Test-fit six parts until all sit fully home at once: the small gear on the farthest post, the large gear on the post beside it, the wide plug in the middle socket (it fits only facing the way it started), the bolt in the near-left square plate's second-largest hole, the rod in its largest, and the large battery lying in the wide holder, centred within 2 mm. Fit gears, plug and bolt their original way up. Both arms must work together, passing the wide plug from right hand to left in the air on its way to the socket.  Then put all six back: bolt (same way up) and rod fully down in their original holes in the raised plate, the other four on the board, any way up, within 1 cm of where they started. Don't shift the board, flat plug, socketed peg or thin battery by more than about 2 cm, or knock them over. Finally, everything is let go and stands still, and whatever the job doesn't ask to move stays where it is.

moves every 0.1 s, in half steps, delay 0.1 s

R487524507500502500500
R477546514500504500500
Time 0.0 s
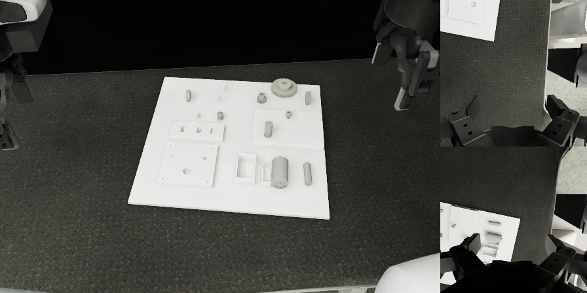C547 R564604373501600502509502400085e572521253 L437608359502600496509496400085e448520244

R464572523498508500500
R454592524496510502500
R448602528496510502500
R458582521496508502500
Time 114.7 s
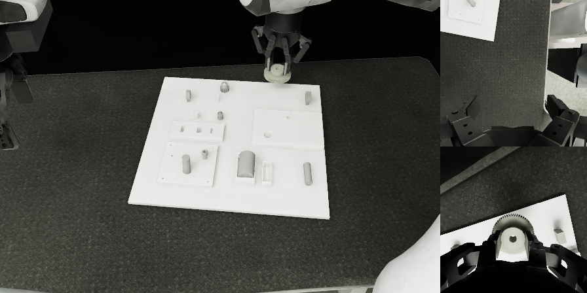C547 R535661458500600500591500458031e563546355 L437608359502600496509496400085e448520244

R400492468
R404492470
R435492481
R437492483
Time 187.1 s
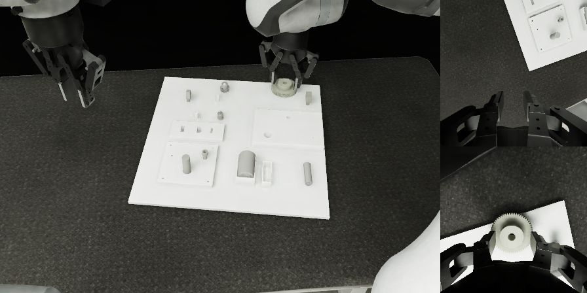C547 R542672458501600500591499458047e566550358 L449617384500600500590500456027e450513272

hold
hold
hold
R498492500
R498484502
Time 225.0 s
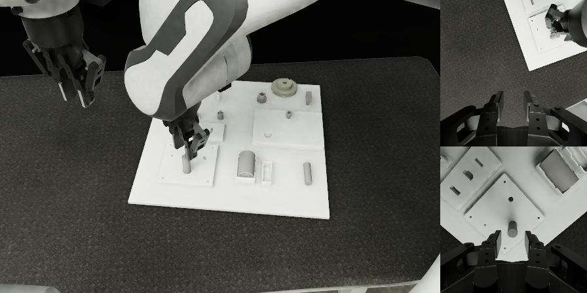C547 R487660394501600499563499423033e549524326 L449617384500600500590500456027e450513272

hold
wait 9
R500510500
R500524500
R500524500
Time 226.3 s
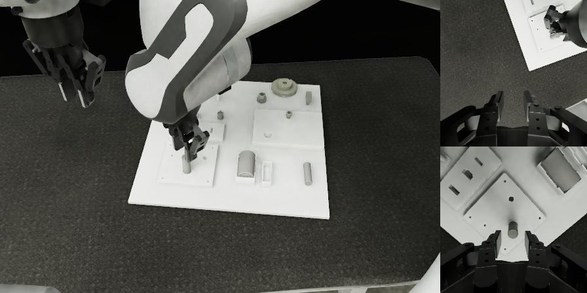C547 R487661394501600499563499423033e548525327 L449617384500600500590500456027e450513272

R500532500
R498536502
R498534502
R496534504
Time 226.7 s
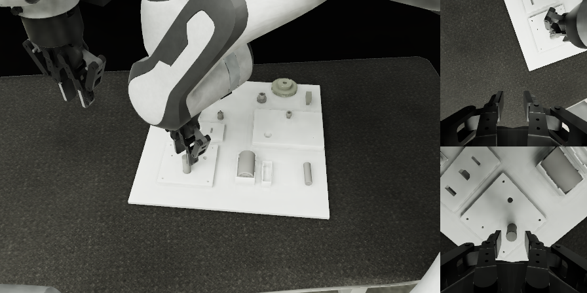C547 R488663394501600500563499423033e548526328 L449617384500600500590500456027e450513272

R496534504
R496532504
R496532504
R496530504
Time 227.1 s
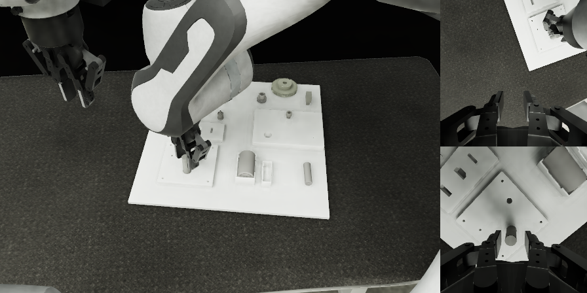C547 R488666394501600499563499423033e547527329 L449617384500600500590500456027e450513272

R496526504
R496520504
R496516504
R494512505
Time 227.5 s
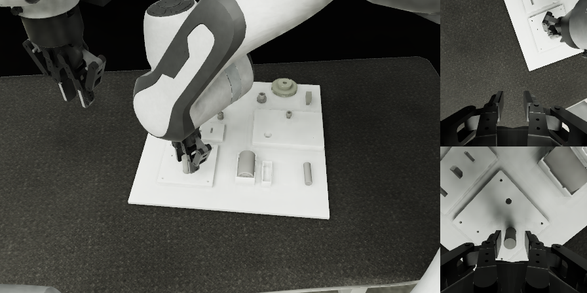C547 R488668393501600499563499423033e546528330 L449617384500600500590500456027e450513272

R494512505
R496510506
R496508506
R496504506
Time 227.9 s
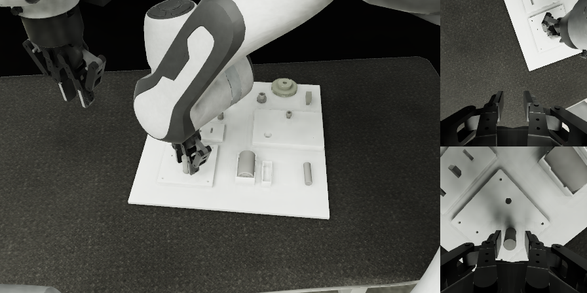C547 R488669393501600499563499423033e546528331 L449617384500600500590500456027e450513272

R496502506
R498500504
hold
hold
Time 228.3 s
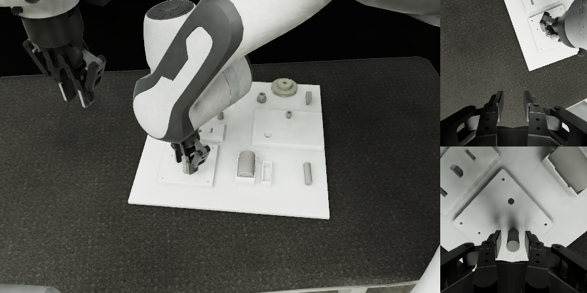C547 R487670394500600499563499423033e546529332 L449617384500600500590500456027e450513272

hold
R500498498500500500468
R500498498500500500468
R500498498500500500471
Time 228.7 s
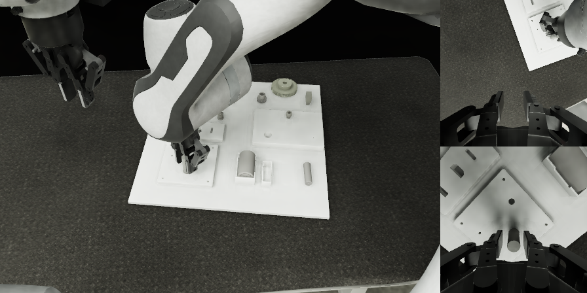C547 R487670394500600499563499423024e546529332 L449617384500600500590500456027e450513272

R502498498500500500481
R500498498500500500485
R500498498500500500485
R500498498500500500485
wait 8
R500494498
R500490498
R500484498
R500480498
R500468498
R500458498
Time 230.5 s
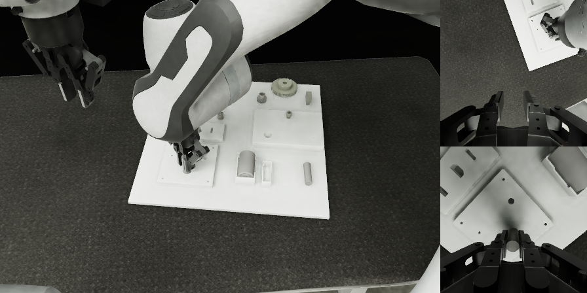C547 R487669394501600499563499423015e546529331 L449617384500600500590500456027e450513272

R500448498
R500442498
R516434501
R532432505
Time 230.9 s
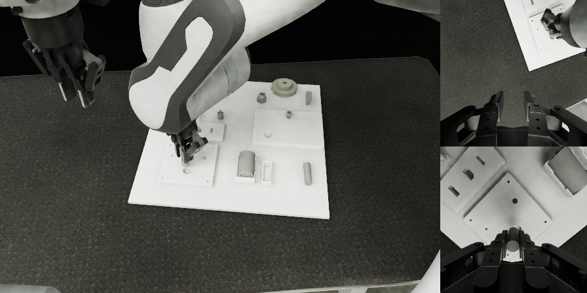C547 R487663395501600501564501423015e547526329 L449617384500600500590500456027e450513272

R557448517492500499490
R576466526490498499490
R588484533488498501490
R593496536488498501490
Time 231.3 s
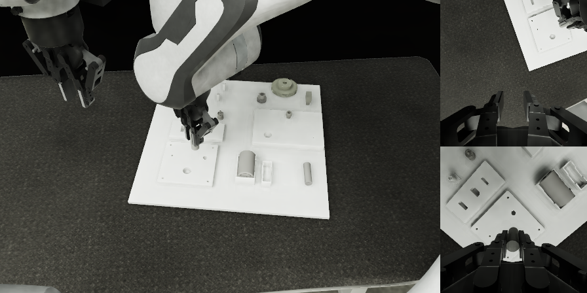C547 R493656400502600501563500422015e551523325 L449617384500600500590500456027e450513272

R591500535488498501490
R589500535488498501490
R559498521490498501490
R556498525488498501490
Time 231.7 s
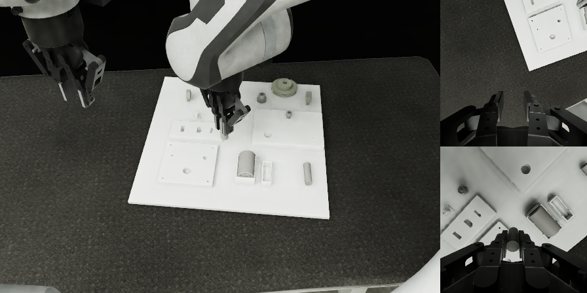C547 R507656406503600498562497422015e554523326 L449617384500600500590500456027e450513272

R558498529488498501490
R569500538488498501490
R575506544488498503490
R571514542488498503490
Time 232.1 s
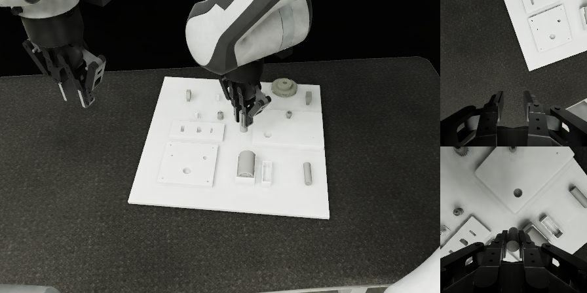C547 R517655411504600496562494422015e557523328 L449617384500600500590500456027e450513272

R557520537488496503490
R542522529488496503490
R528520522490496505490
R515524515490498505490
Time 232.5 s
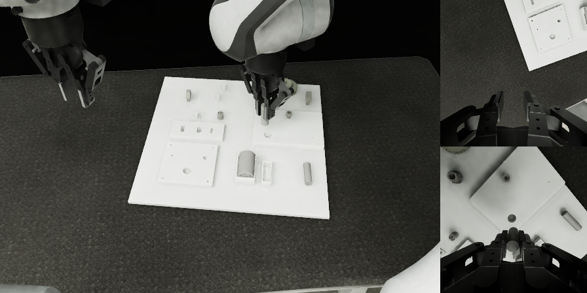C547 R528657417505600494562492422015e559525331 L449617384500600500590500456027e450513272

R507526509492498505490
R502528504492498505490
R500528504492498505490
R500528506494498505490
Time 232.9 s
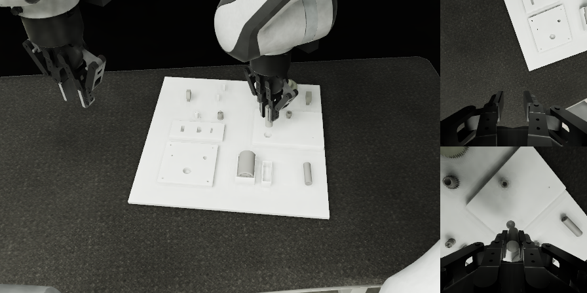C547 R529659417505600492562491422015e559526333 L449617384500600500590500456027e450513272

R501528508494498505490
R501526510496498506490
R499522510496498506490
R499516510498498506490
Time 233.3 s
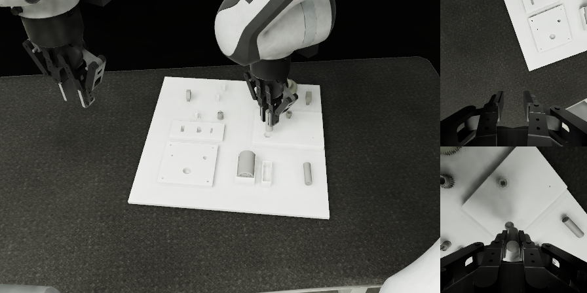C547 R529661417505599491562490422015e559527334 L449617384500600500590500456027e450513272

R497512512498496506490
R499510512498496506490
R499510510498498506490
R499510510
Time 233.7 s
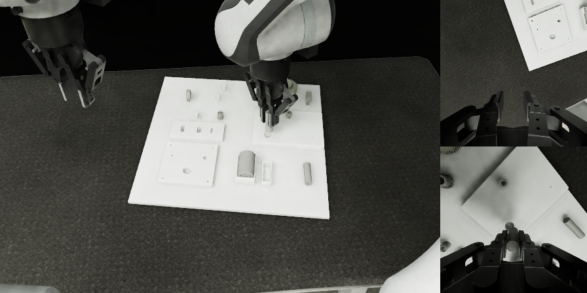C547 R529662417505599491562489423015e559527335 L449617384500600500590500456027e450513272

R499510508
R498508506
R498504504
hold
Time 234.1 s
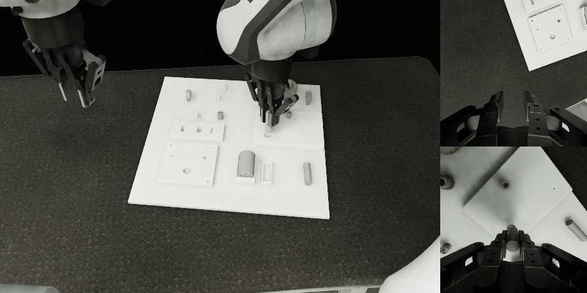C547 R530663418503599490563490423015e559528336 L449617384500600500590500456027e450513272

hold
hold
hold
R498498496
R498498496
R498498496
R498498496
R498498496
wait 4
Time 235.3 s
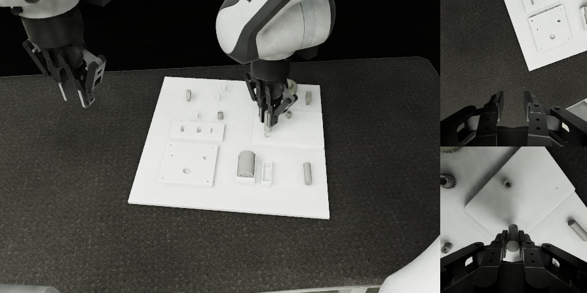C547 R529664418503599489563490423015e559529337 L449617384500600500590500456027e450513272

R502502496
R502504494
R502508494
R502510496
R502512498
R502512498
R502514500
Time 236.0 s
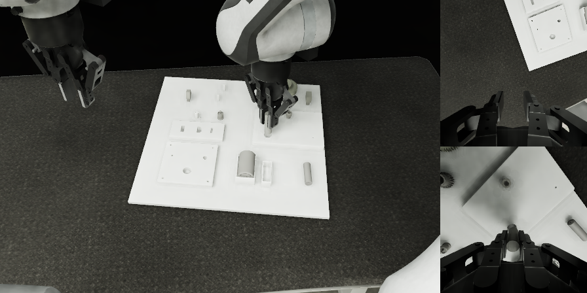C547 R529664418503599489563490423015e559529337 L449617384500600500590500456027e450513272

R502514500
R502516502
R502516502
R500516504
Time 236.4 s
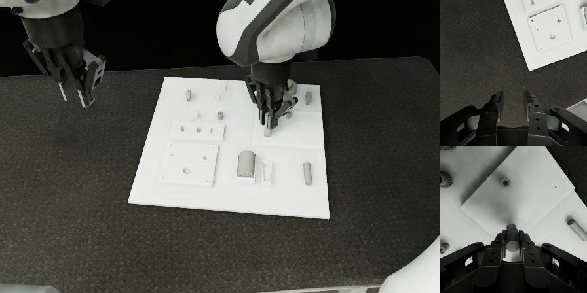C547 R529665417503599489563490423015e559529337 L449617384500600500590500456027e450513272

R502516504
R502516504
R500516506
R502516506
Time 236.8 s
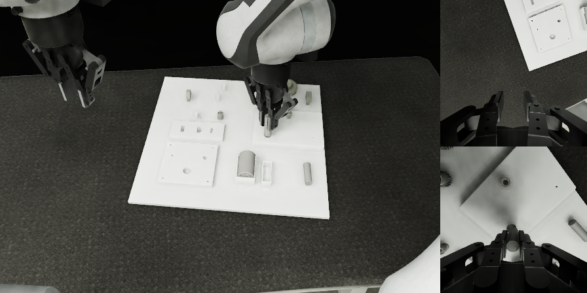C547 R529665417503599489563490423015e559529337 L449617384500600500590500456027e450513272

R502516506
R502514506
R502512506
R502512506
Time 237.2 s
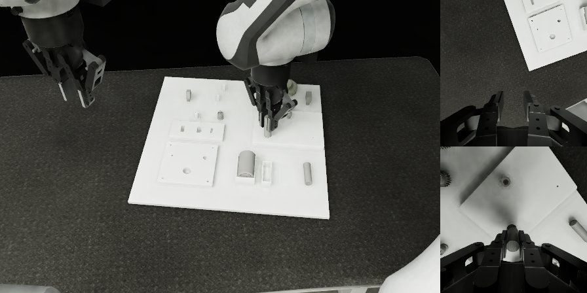C547 R529666417503599489563490423015e559529338 L449617384500600500590500456027e450513272

R502510506
R502510506
R502508506
R502506506
R502506506
R502506506
R502506504
R500506504
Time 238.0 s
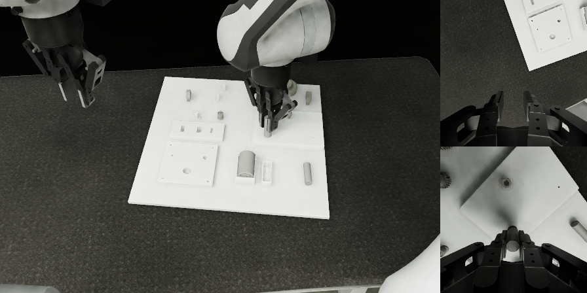C547 R529667418502599490563490423015e559530338 L449617384500600500590500456027e450513272

R500504500
hold
R498492500
R498490500
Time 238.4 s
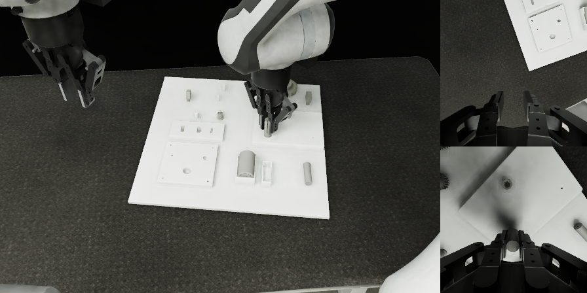C547 R529669418502599489563490423015e559531339 L449617384500600500590500456027e450513272

R498490500
R500494498506498500490
R500500496512498503490
R502502494520500506490
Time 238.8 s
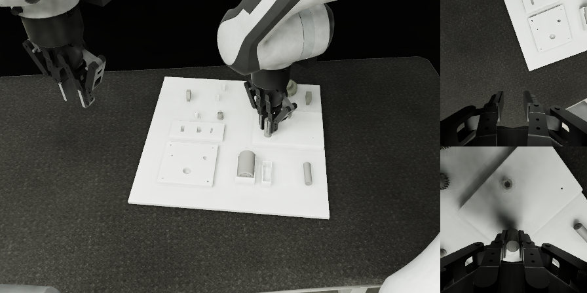C547 R529669418503599490563490423015e559531339 L449617384500600500590500456027e450513272

R502502494526500506490
R502502494522500506490
R502500496516500505490
R502500496510500503490
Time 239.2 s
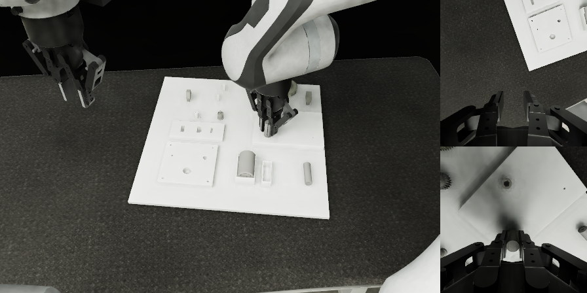C547 R529670418501600498564498423015e559529338 L449617384500600500590500456027e450513272

R502502496506500502490
R502502498
R502502498
R502502498
R502502498
R502502498
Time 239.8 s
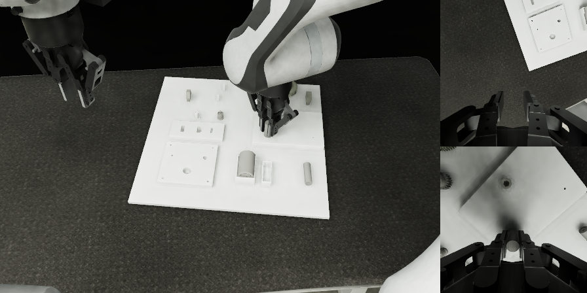C547 R529670418501600499564499423015e559529337 L449617384500600500590500456027e450513272

R502502498
R500502498
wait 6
R502500498
R502498498
R500498498504500500516
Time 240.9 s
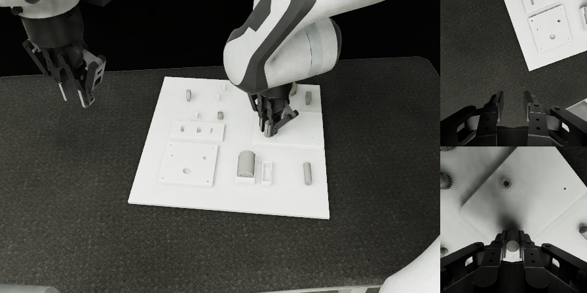C547 R529670418500600500564499423015e559529337 L449617384500600500590500456027e450513272

R500498498504500500516
R500498498502500500516
R504498494500500500508
R509500491
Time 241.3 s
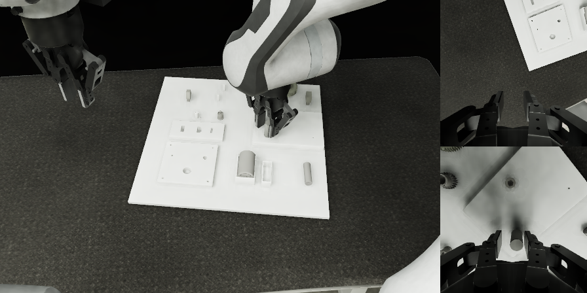C547 R528670418500600502564501423031e559529337 L449617384500600500590500456027e450513272

R509500491
R509500493
R504498494
R502496496
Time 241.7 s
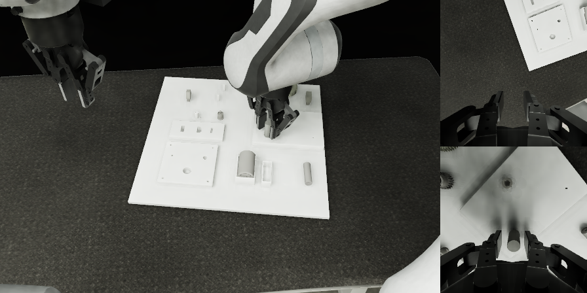C547 R529670418500600501564501423031e559529337 L449617384500600500590500456027e450513272

R502494498
R502494498
R502482498
R502468498
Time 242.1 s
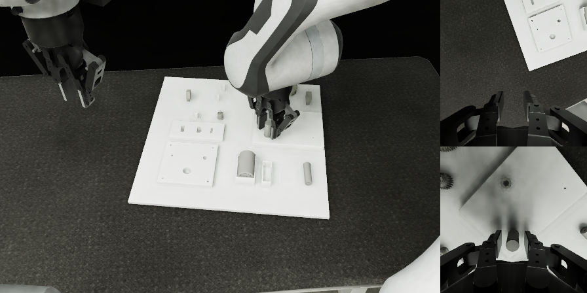C547 R529670418500600501563501423031e559529336 L449617384500600500590500456027e450513272

R500456498
R500450496
R499450492
R497452490
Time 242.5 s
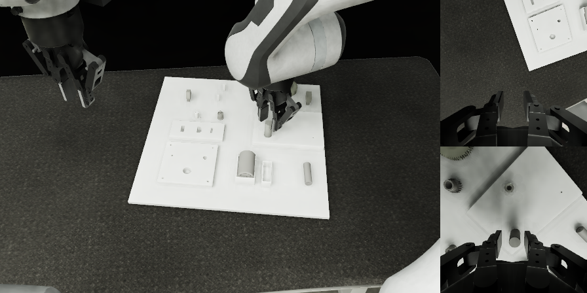C547 R530663419500600504563502423031e560526333 L449617384500600500590500456027e450513272

R492468477494508502500
R484482469494518502500
R476494454494532504512
R468500443492544503512
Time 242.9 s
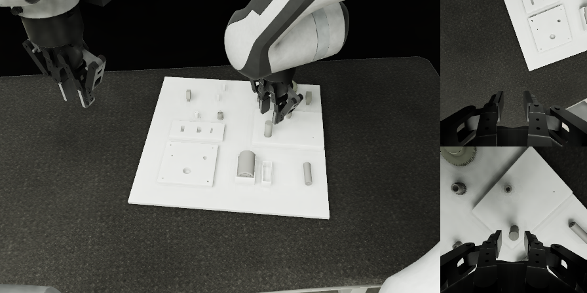C547 R530659418501600504560502420033e560524329 L449617384500600500590500456027e450513272

R461500437494550504517
R459496437494554504508
R461496437496554504515
R463494439496556504507
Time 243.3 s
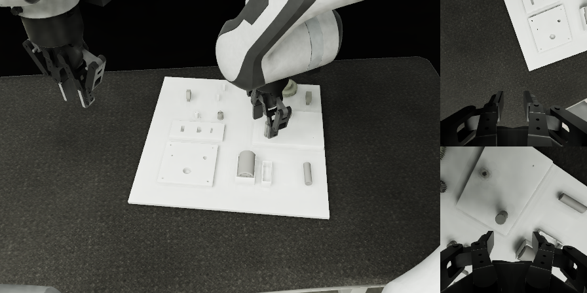C547 R526660410501600501539501408052e559522326 L449617384500600500590500456027e450513272

R465496441498556504513
R466496443498556504507
R468502447500552504513
R470508451500548504507
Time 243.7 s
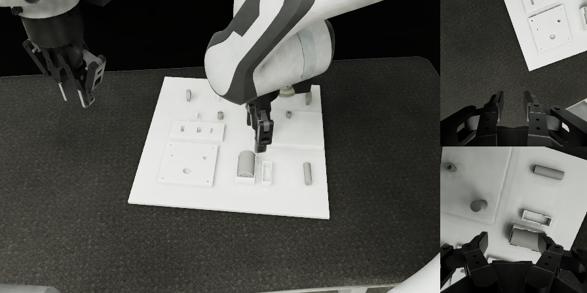C547 R521660401501600500513500401066e558520322 L449617384500600500590500456027e450513272

R475512460500540504507
R482518474498528502500
R487520485498518502500
R490522495500512504500
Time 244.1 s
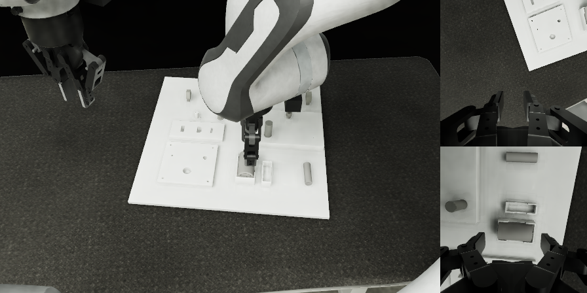C547 R518661395501600500495500400074e557520320 L449617384500600500590500456027e450513272

R490524499500508504500
R490528501498506502500
R488530501498506502500
R486530503498506502500
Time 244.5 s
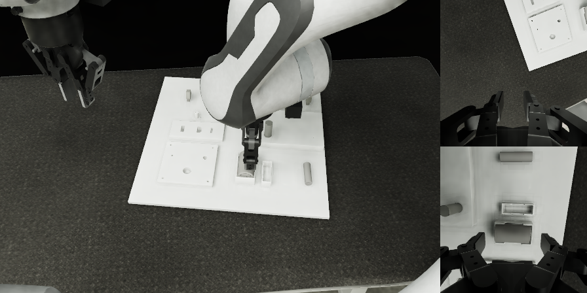C547 R519663395501600500492500400074e557520320 L449617384500600500590500456027e450513272

R486526503
R488522503
R488518505
R490514505
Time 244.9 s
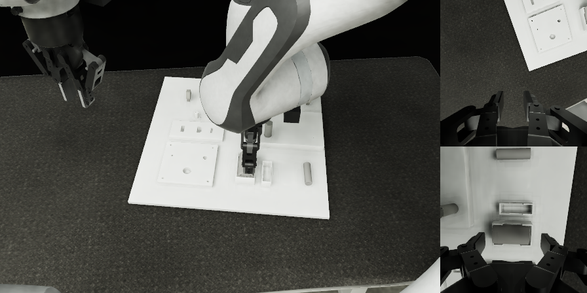C547 R518665394501600500491500400074e556521322 L449617384500600500590500456027e450513272

R490512505
R490512505
R490512505
R490510505
R491506507
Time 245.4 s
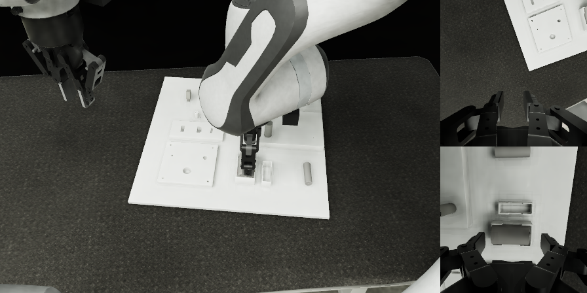C547 R518666394501600500490500400074e555521322 L449617384500600500590500456027e450513272

R493502507
R498498506
hold
hold
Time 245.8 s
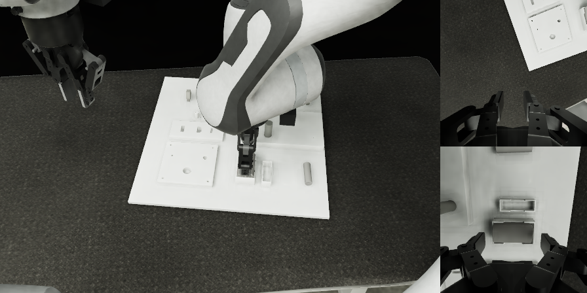C547 R517667395500600500490500401074e555522324 L449617384500600500590500456027e450513272

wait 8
R502504498
R502510498
R502516498
R502518498
R500522500
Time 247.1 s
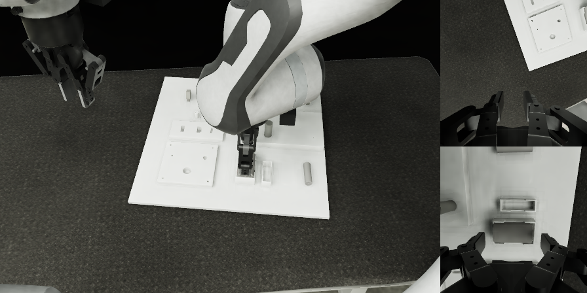C547 R517667395500600499490499401074e555522324 L449617384500600500590500456027e450513272

R500524502
R500520504
R497514508
R497510510
